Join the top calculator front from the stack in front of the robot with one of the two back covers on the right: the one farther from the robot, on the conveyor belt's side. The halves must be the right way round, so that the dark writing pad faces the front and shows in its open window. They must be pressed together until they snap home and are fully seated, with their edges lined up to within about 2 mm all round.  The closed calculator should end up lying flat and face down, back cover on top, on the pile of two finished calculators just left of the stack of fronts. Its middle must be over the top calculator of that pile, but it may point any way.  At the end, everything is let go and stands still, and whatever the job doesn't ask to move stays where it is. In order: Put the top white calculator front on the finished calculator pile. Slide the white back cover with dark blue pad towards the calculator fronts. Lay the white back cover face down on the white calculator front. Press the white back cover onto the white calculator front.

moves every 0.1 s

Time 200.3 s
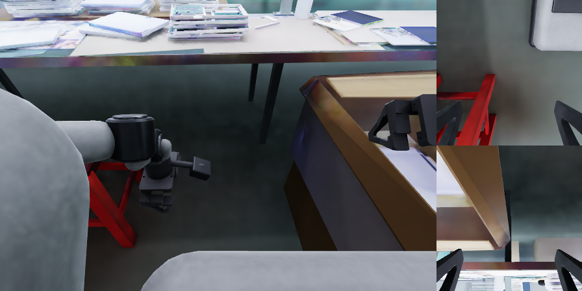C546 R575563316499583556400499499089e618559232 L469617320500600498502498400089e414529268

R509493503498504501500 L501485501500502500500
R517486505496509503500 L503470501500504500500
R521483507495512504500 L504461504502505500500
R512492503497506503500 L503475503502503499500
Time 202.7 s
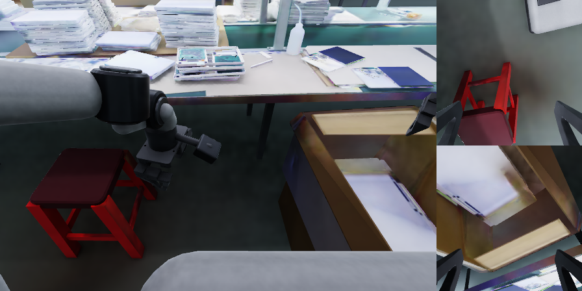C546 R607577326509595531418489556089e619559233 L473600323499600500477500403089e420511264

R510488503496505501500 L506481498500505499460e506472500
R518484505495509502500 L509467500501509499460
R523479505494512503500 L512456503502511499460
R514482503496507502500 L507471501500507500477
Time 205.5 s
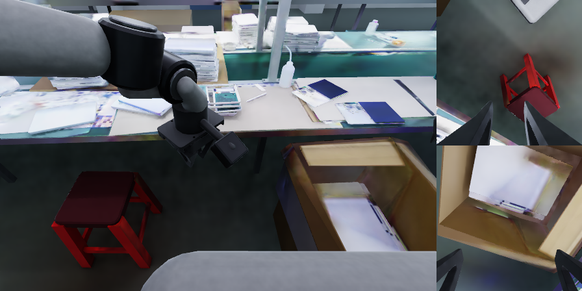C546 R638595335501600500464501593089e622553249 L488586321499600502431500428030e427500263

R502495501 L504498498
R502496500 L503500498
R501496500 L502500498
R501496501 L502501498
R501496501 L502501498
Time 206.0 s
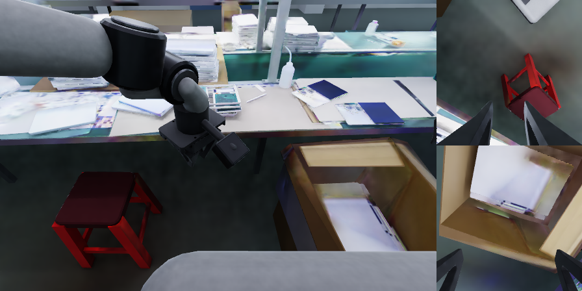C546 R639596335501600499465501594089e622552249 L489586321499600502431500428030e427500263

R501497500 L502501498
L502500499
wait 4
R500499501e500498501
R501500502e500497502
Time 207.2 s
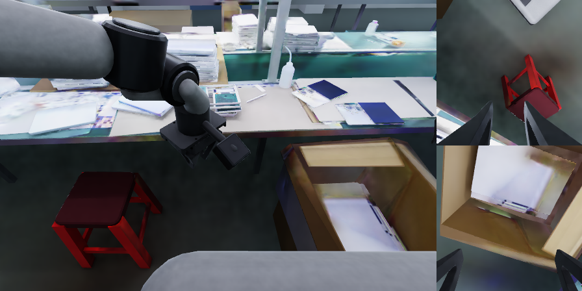C546 R641597336501600498466502594089e622551251 L489586321499600501430500428030e427500264

R505497512502498498500e502488509
R505496513502498498500e502486509
R505494513503497498500e501484510
R504493512503497498500e501483509
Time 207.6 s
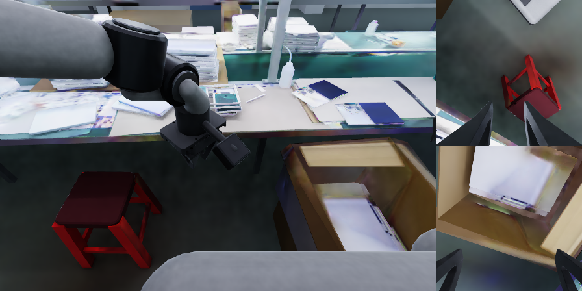C546 R644598340503600497465504594089e623545255 L489586321499600501430500428030e427500264

R503492512503497499500e501481509
R501492511503497499500e500480508
R502491509502497498500e500479507
R499489508503496499500e499478506
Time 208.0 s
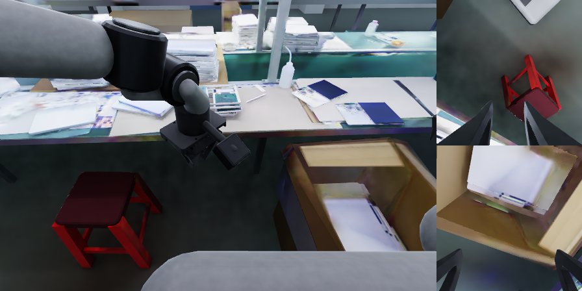C546 R645599342503600498462503593089e623539258 L489587321500600501430500428030e427500264

R499492503502496499500e498477504
R499492500501496500500e498476503 L498498500e500500498
R498494496500496500500e497475502 L498495501e500504494
R492489502503495501500e495477500 L499502500e501507494
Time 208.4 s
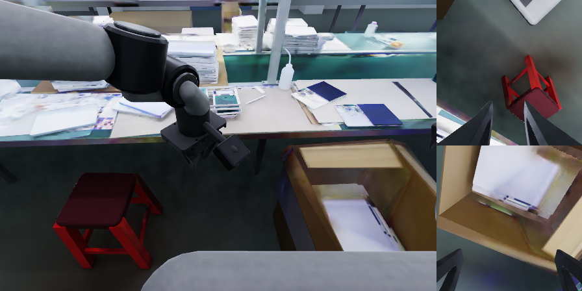C546 R645602338502600495460505591089e622532259 L489587321500600501430501428030e427500264

R491481507506494500500e495480498 L500506499
R494486500504495500500e496481496 L500505498
R493496492501495500500e496485495
R492497493501495500500e496488495
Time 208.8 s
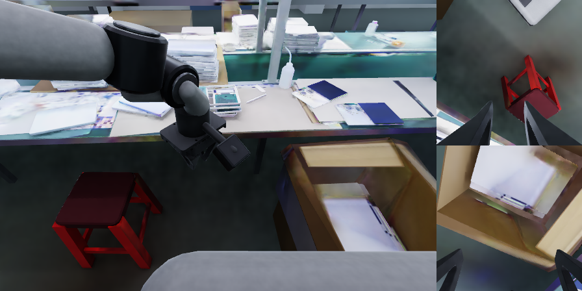C546 R643597336503600497455504589089e621522257 L489587321500600501430500428030e427501264

R490497495501495501500e497491495
R491494498502496501500e497491495
R493496496502497501500e497492495
R495500493500497501500e497494495
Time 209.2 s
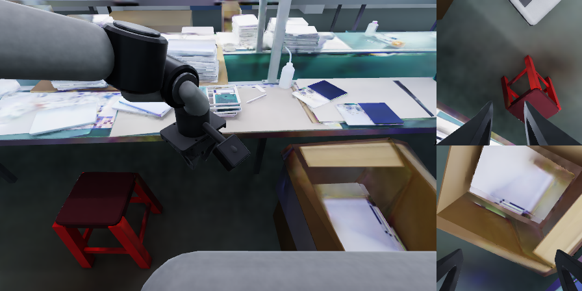C546 R640596334501600498452502588089e620519256 L489587321500600501430500428030e427501264

R495499496e498496497
R497498500e498498498
R497499502e499499499
R499500502
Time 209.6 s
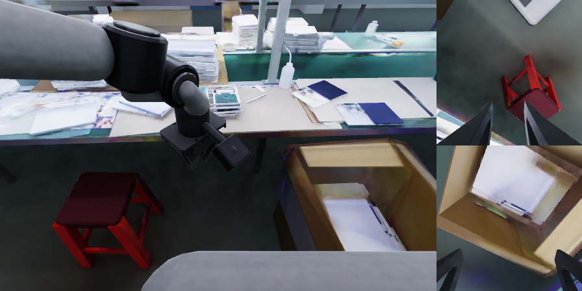C546 R640595332501600498451502587089e619517255 L489587321500600501430500428030e427501264

R498501502
R498502501
R498501501
hold
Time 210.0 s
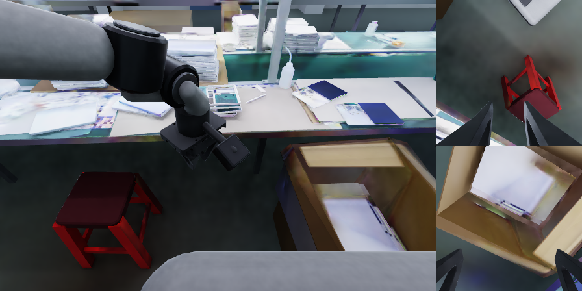C546 R640595332501600498451502587089e619517255 L489587321500600501430500428030e427501264

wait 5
B505500500
B510501500
B515501500
B518501500
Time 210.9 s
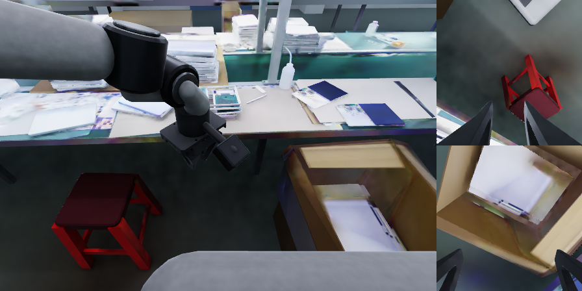C546 R639595332501600499451501587089e619517255 L489587321500600501430500428030e427500264

B519502500
B519502500
B519502500
B519502500
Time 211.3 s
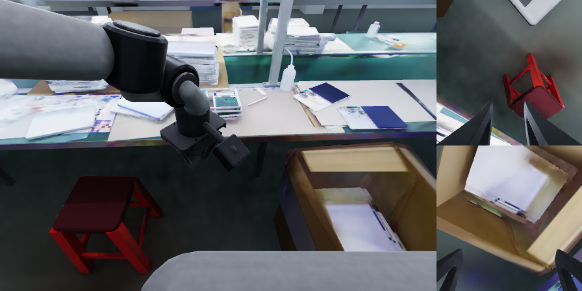C546 R639595332501600499450501587089e619517255 L489587321500600501430500428030e427500264

B518502500
B518502500
B518502500
B519502500
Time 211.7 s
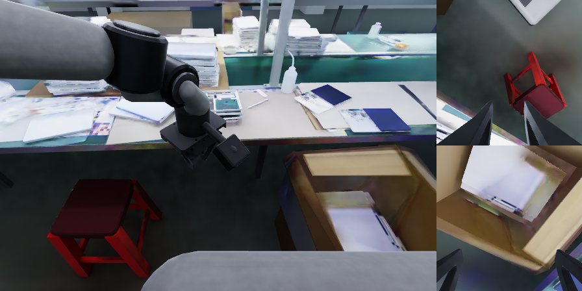C546 R639595332501600499450501587089e619517255 L489587321500600501430500428030e427500264

B519502500
B519502500
B519502500
B519502500
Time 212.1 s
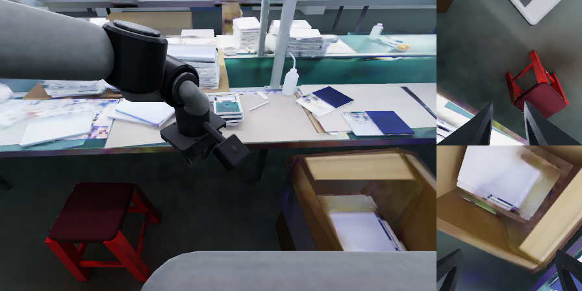C546 R639595332501600499450501587089e619517255 L489587321500600501430500428030e427500264

B519502500
B519502500
B519502500
B519502500
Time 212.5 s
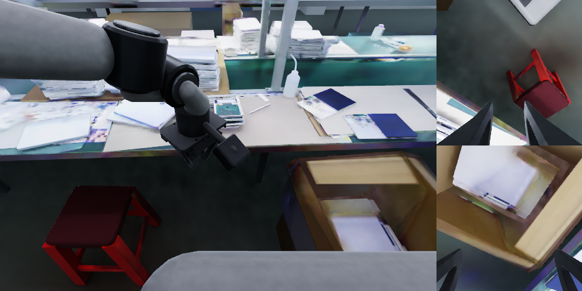C546 R639595332501600499450501587089e619517255 L489587321500600501430500428030e427500264

B519502500
B519502500
B518502500
B518502500
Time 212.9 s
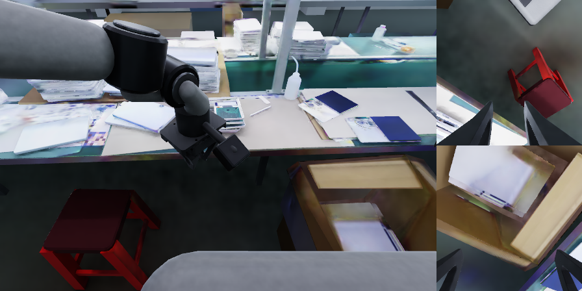C546 R639595332501600499450501587089e619517255 L489587321500600501430500428030e427500264

B518502500
B519502500
B519503500
B519503500
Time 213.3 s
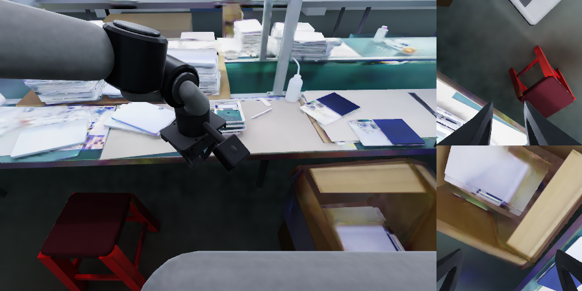C546 R639595332501600499450501587089e619517255 L489587321500600501430500428030e427500264

B519502500
B519502500
B519502500
B519502500
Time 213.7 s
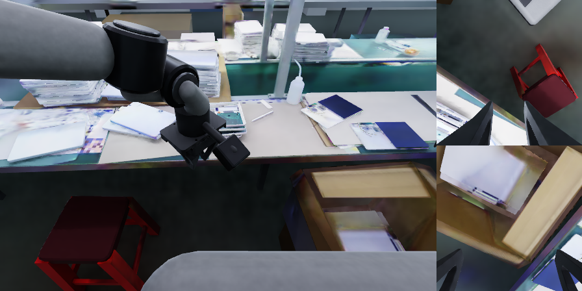C546 R639595332501600499450501587089e619517255 L489587321500600501430500428030e427500264

B519502500
B519502500
B519502500
B519502500
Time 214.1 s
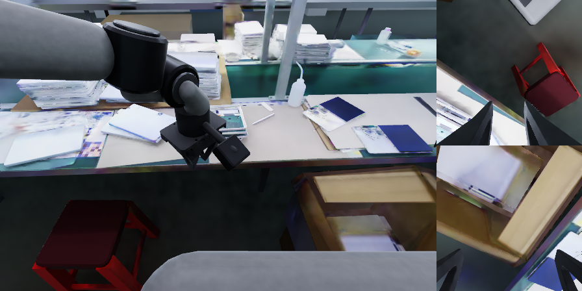C546 R639595332501600499450501587089e619517255 L489587321500600501430500428030e427500264

B519502500
B518502500
B518502500
B518502500
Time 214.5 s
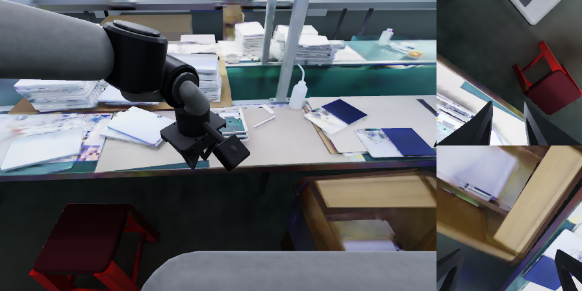C546 R639595332501600499450501587089e619517255 L489587321500600501430500428030e427500264

B519502500
B519502500
B519502500
B519502500
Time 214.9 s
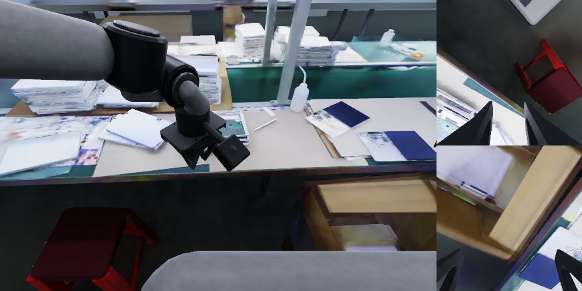C546 R639595332501600499450501587089e619517255 L489587321500600501430500428030e427500264

B519502500
B519502500
B519503500
B519503500
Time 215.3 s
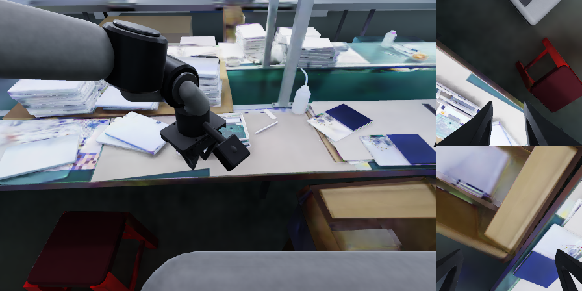C546 R639595332501600499450501587089e619517255 L489587321500600501430500428030e427500264

B519502500
B519502500
B518502500
B518502500
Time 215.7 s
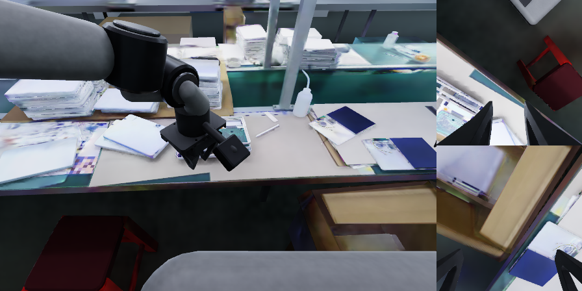C546 R639595332501600499450501587089e619517255 L489587321500600501430500428030e427500264

B518502500
B519502500
B519502500
B519502500
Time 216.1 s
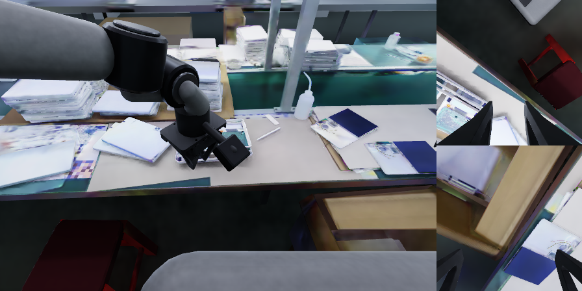C546 R639595332501600499450501587089e619517255 L489587321500600501430500428030e427500264

B519502500
B519502500
B519502500
B519502500
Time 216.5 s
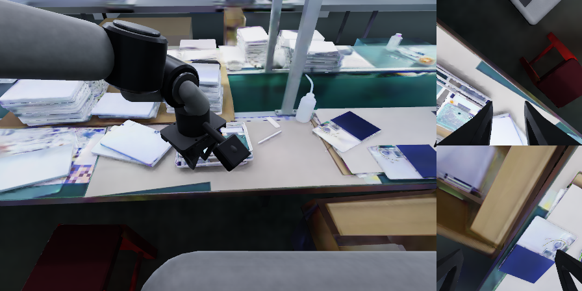C546 R639595332501600499450501587089e619517255 L489587321500600501430500428030e427500264

B519502500
B519502500
B519502500
B519502500
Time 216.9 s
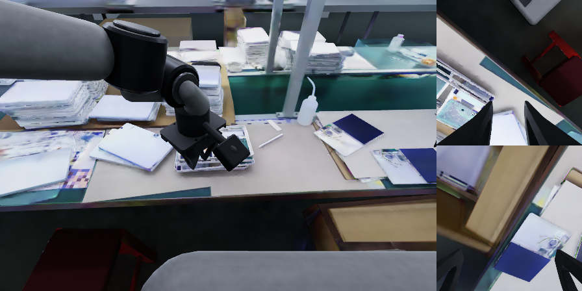C546 R639595332501600499450501587089e619517255 L489587321500600501430500428030e427500264

B519502500
B519503500
B519503500
B518502500
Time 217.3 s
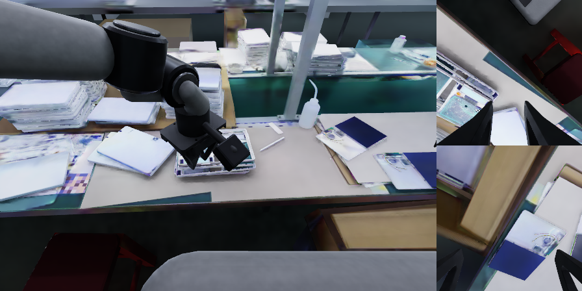C546 R639595332501600499450501587089e619517255 L489587321500600501430500428030e427500264

B518502500
B518502500
B519502500
B519502500
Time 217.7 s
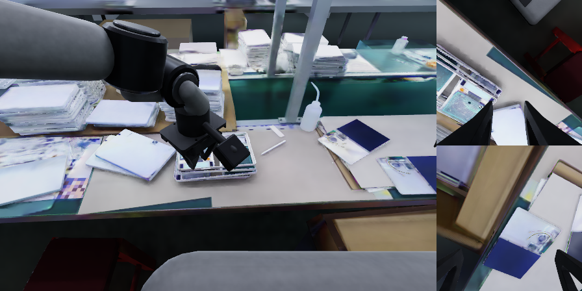C546 R639595332501600499450501587089e619517255 L489587321500600501430500428030e427500264

B519502500
B519502500
B519502500
B519502500
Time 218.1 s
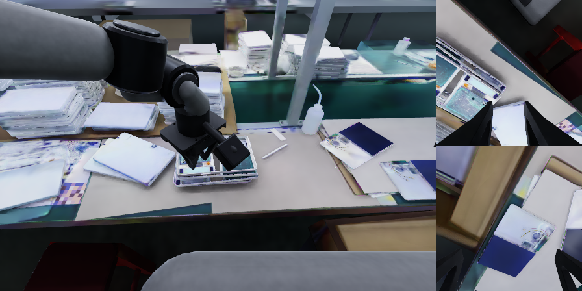C546 R639595332501600499450501587089e619517255 L489587321500600501430500428030e427500264

B519502500
B519502500
B519502500
B519502500
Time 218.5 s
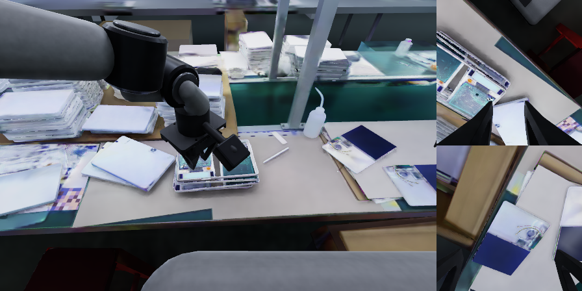C546 R639595332501600499450501587089e619517255 L489587321500600501430500428030e427500264

B519502500
B518502500
B518502500
B518503500
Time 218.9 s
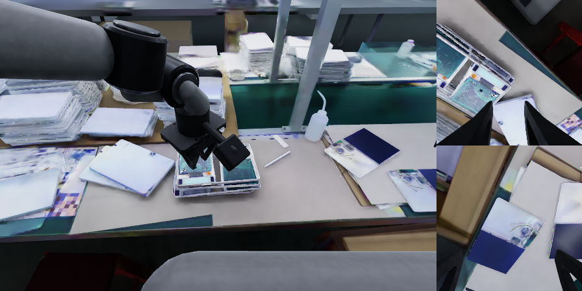C546 R639595332501600499450501587089e619517255 L489587321500600501430500428030e427500264

B519503500
B519502500
B519502500
B519502500
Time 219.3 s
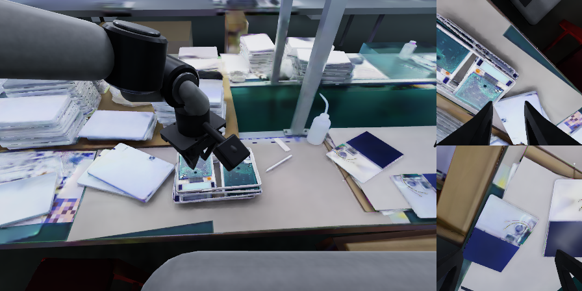C546 R639595332501600499450501587089e619517255 L489587321500600501430500428030e427500264

B519502500
B519502500
B519502500
B519502500
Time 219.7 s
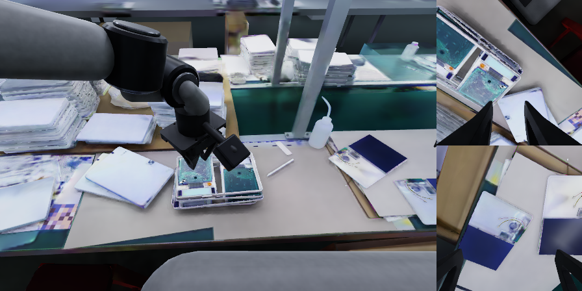C546 R639595332501600499450501587089e619517255 L489587321500600501430500428030e427500264

B519502500
B519502500
B519502500
B519502500
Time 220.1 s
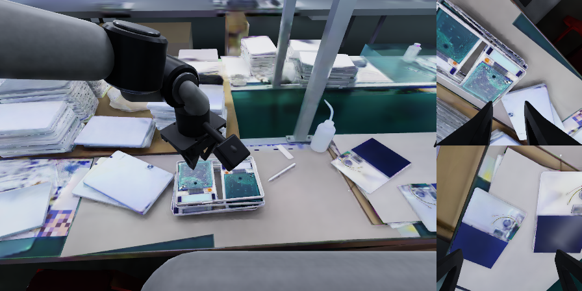C546 R639595332501600499450501587089e619517255 L489587321500600501430500428030e427500264

B518502500
B518502500
B518502500
B519502500
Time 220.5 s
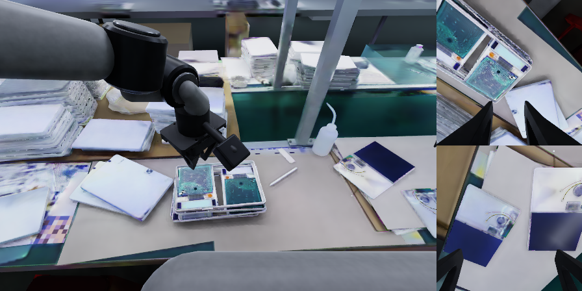C546 R639595332501600499450501587089e619517255 L489587321500600501430500428030e427500264

B519502500
B519503500
B519503500
B519502500
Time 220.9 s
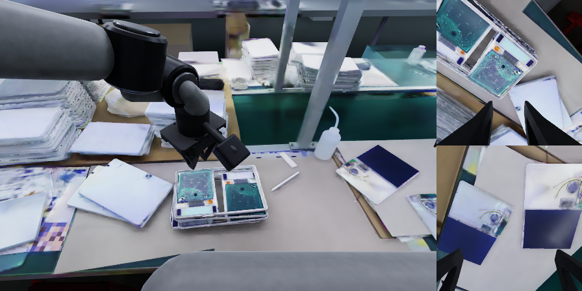C546 R639595332501600499450501587089e619517255 L489587321500600501430500428030e427500264

B519502500
B519502500
B519502500
B519502500
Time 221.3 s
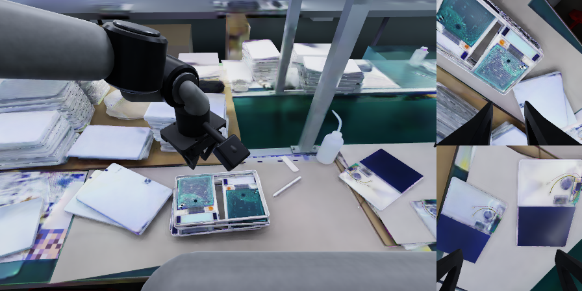C546 R639595332501600499450501587089e619517255 L489587321500600501430500428030e427500264

B519502500
B519502500
B518502500
B518502500
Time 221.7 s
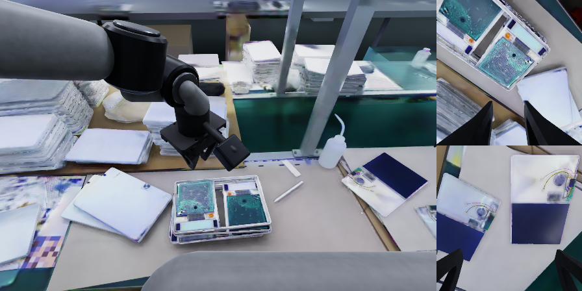C546 R639595332501600499450501587089e619517255 L489587321500600501430500428030e427500264

B518502500
B514502500
B509502500
hold
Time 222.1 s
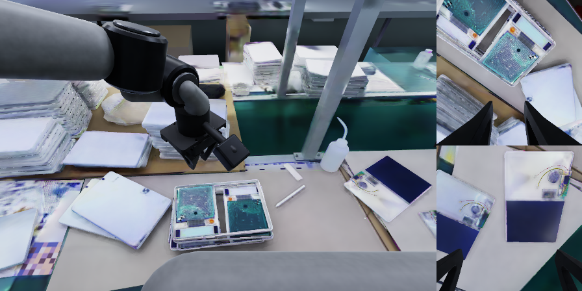C546 R639595332501600499450501587089e619517255 L489587321500600501430500428030e427500264

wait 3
B506499500
B510497500
B514495500
B516494500
